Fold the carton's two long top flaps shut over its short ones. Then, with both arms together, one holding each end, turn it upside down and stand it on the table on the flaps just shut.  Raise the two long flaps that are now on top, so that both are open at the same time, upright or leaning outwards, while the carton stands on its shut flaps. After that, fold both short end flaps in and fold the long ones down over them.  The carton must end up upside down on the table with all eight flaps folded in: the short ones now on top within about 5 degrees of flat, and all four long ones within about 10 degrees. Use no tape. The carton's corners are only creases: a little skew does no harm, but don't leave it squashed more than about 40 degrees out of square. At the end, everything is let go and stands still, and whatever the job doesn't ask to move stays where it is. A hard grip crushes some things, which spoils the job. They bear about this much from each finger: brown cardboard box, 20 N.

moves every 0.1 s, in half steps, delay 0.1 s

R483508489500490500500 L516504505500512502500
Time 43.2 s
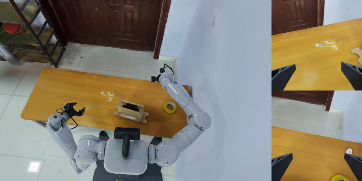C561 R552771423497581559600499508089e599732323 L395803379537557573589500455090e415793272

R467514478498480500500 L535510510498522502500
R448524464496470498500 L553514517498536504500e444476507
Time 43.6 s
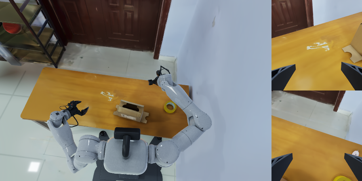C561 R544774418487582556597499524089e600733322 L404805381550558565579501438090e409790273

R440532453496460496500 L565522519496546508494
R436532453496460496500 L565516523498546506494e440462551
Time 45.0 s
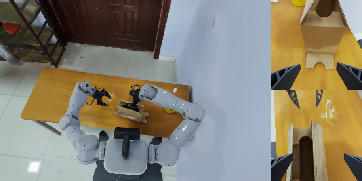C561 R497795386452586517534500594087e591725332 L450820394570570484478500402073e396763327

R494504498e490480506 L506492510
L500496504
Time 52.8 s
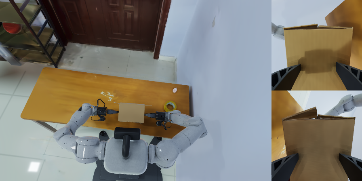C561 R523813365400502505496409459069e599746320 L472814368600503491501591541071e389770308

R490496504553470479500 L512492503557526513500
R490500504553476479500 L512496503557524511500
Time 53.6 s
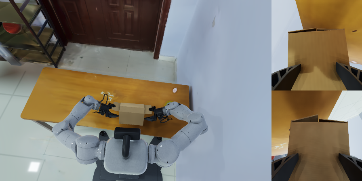C561 R523823366408538492493464407069e598739323 L472822369591538482504536593071e387764314

R490540496540496492500 L508544492540502502500
R490538496538498494500 L508542492536502500500
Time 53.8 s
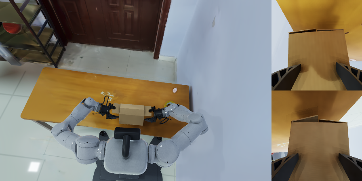C561 R523828366410543497493480402069e599739323 L472827369590542487504520598071e386764312

R490534494526500499500 L508536492526502499500
R492530494516500501500 L510532492518502499500
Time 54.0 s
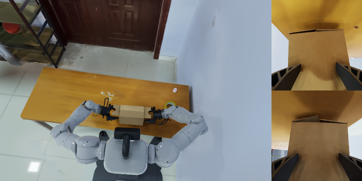C561 R523832366411545502493492400069e599740323 L472832369589544492505508600071e386765311

R492522498508498502500 L510522496508502498500
R492514498 L510512496
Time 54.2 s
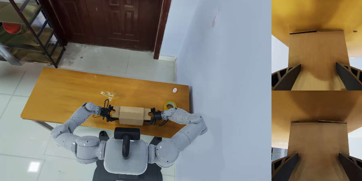C561 R523836366411545504494497400069e598742323 L472836369589545494505502600071e386766310

R504504500 L498502498
R516498499 L484498499
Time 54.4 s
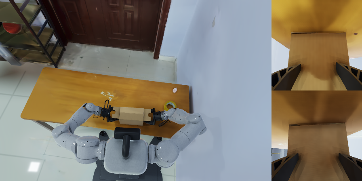C561 R523837366411545504494497400069e597743323 L472837369589544494506502600071e387766310

R562484499504500502483 L440486503502500500482
R602472497504502500483 L400472509504498500482
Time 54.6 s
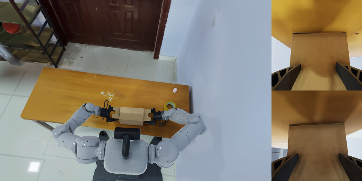C561 R525836365410544503495498400066e598743322 L470836368590543493507502600067e386766310

R594476501504504498483 L406474511504498502483
R564482503504502500491 L432484507502498502491
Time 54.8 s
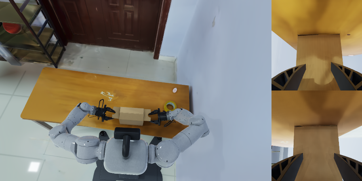C561 R535833364410544504495499400052e601741319 L460833369590543494506501600052e384763308

R530490501502502500495 L468490506
R512496503 L486496505
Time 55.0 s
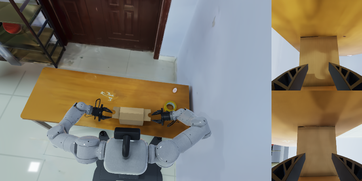C561 R540832364410544505495500400046e603740317 L454832369590544494506500600046e382761307

L498496502
L498496502
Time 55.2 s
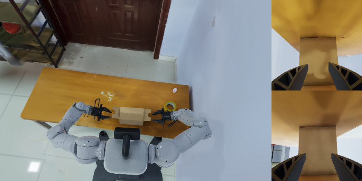C561 R541832365410544505494500400045e603740316 L454832369590544495506500600046e382761307

L498496502
L498496502
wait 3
R500492500490506500495 L500490502492494500495
R500482500480510503495 L500482502482490499495
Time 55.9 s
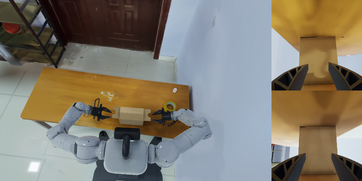C561 R541831365410544506493499400044e603740316 L454831369590544495505501600045e382760307

R500464500466520508486 L498466502464480500486
R498452500452530508488 L498454502452474500488
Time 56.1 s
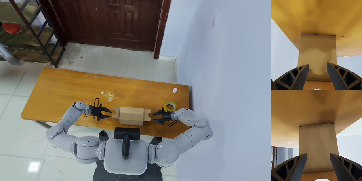C561 R541829365410544506488489401038e605738315 L454829369590543496499511599039e381759307

R498446498448532509482 L496448502450472498482
R496444498448530511487 L498450502448470499487
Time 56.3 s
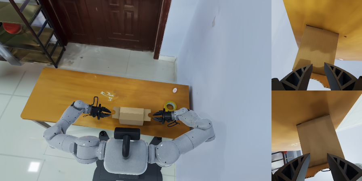C561 R541826365410543508479475406030e606736312 L454825370591542496492525596031e379757306

R490454498449530513486 L504460502446470499486
R486462499449530513491 L510470498446472497491
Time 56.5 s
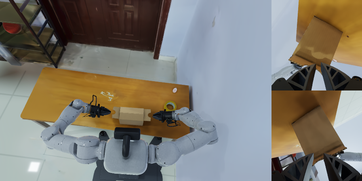C561 R541819365410541511468451419016e609733307 L454818370591540499479549585017e377753304

R478476499449530513493 L518484495446472495493
R472484501449530515500 L524494495446472495500
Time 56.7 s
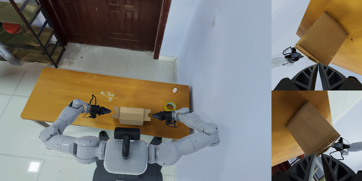C561 R539816365409540513462435434009e610732305 L455815370592539501472565571010e376752303

R468494500447528517500 L530500493446474495500
R466496500447526517500 L532500494446474493500
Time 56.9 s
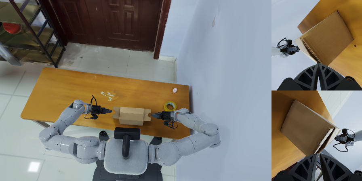C561 R536815365409538516459422453005e611731304 L458815370593537503467578553006e376752302

R464504498451524516495 L536504494448476493494
R460506498455522514495 L538510492452478492494
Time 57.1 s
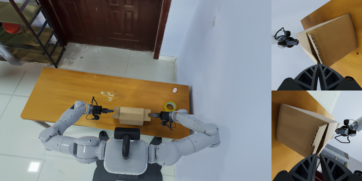C561 R533815365408535518461412473003e610732304 L461814370593536505465588532003e376753302

R464510498461516512500 L536512490460484492500
R466508500469510512500 L532516490466488494500
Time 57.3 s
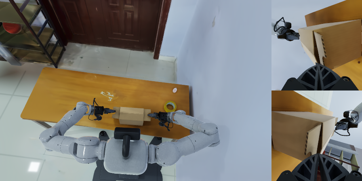C561 R530816365408534520464407491000e610732305 L464815370594534507465593515000e377754301

R480506501482504507500 L520512495482494497500
R492504500 L510506494494500498500
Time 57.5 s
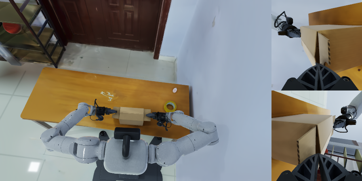C561 R527816365408533520467406502000e609733307 L467816370594533507467594504000e377755302

L504504496
L502504496
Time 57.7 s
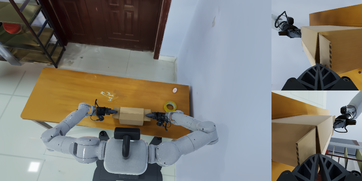C561 R526817365407533519467406503000e609733308 L468816369594533507467594503000e378756302

L502504496
L502504496
L500502498
L500502498
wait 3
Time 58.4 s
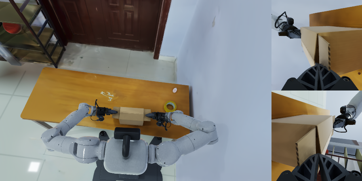C561 R526817365407532519468405503000e609733308 L468817369594533506467594502000e378756302

hold
R492502502 L512502497
R482504505 L522504497500498500500
R474508503 L530506497
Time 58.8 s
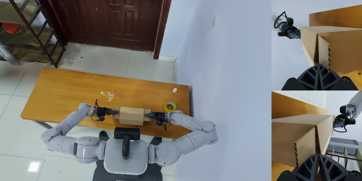C561 R525817366407532520468405503000e608734309 L469817369594533507467594502000e378757302

R470510499 L530510497
R480506497 L520506497
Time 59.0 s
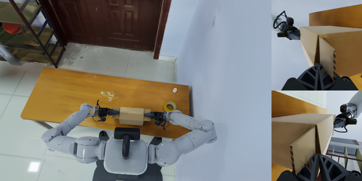C561 R523818366407532520467405503000e607734310 L472818369594533507467594502000e378758302

R492502496 L508500498
hold
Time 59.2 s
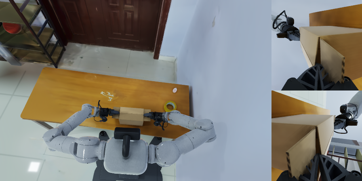C561 R521818366407532519468405503000e607735311 L474818368594532507467594502000e379759302

hold
hold
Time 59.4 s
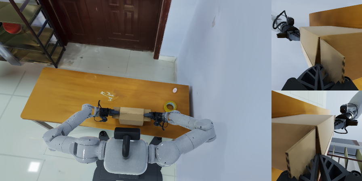C561 R521818366407532519468405503000e607735311 L474818368594533507467594502000e379759302

R486500499500498500500 L512500499
R474500499 L524500499
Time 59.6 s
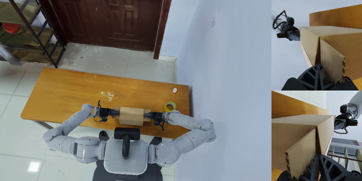C561 R521818366407532519467406503000e607735312 L474818368594533507467594502000e379759302

R472500497510494496500 L528500497510504504500
R476500497520488493500 L524500497518510505500
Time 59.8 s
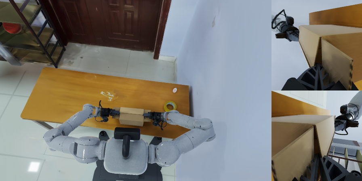C561 R518819366407533519467406501000e606735313 L476819368594533507466594503000e379759303

R486498499537478486500 L514498497539522510500
R494498502555470479500 L506500500557532513500
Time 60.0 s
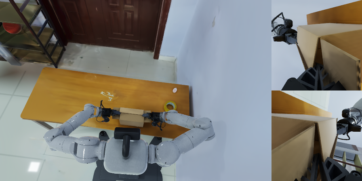C561 R516819365408535517463408490000e606735314 L478819368593535506464592514000e380760303

R500498504559466477500 L502500502563534515500
R502500500559464477500 L500500504563534517500
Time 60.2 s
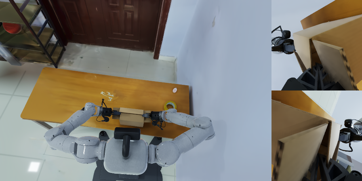C561 R516819366409538515459413472000e605734314 L479819367593538503463587532000e380760304

R502502500559464477500 L498502504563538517500
R502504500557462477500 L496502504561538517500
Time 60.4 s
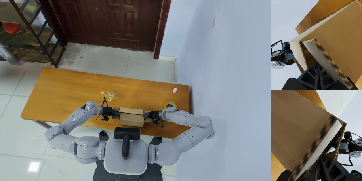C561 R516819366411544511458430443000e605732316 L479819367590544500465571562000e380759306

R502504500555460477500 L496504504559540517500
R502504502555458477500 L496504504557542517500
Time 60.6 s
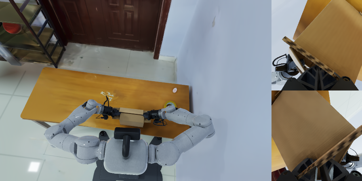C561 R516820366414550508463447424000e604730317 L479820367587549498472553580000e380758308

R502504502555458477500 L496504506557542517500
R502504502555458477500 L496504506559542515500
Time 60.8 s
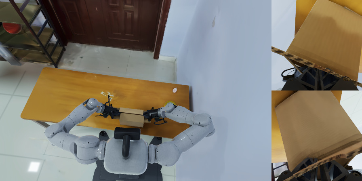C561 R516820366417555505473468409000e603728318 L478820367583555495484533593000e381757309

R502504500545464480514 L498504504549536514514
R502504500535472484509e489474513 L498502502539528512509
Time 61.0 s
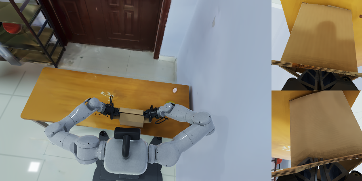C561 R516821366421561505485488402002e602726319 L478821368580560495497513599002e381756311

R502502500518486493523 L498500504520514507524
R502502498504496498518 L498498504506504502518
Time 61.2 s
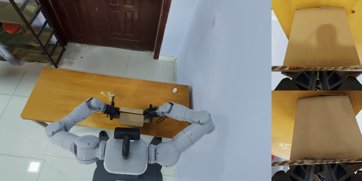C561 R516821366423564505493499400013e601724320 L478822368577564495505501600014e381755311

R502502498500500498531 L498498504502500500530
R504504498500500498523 L498498502500500500521
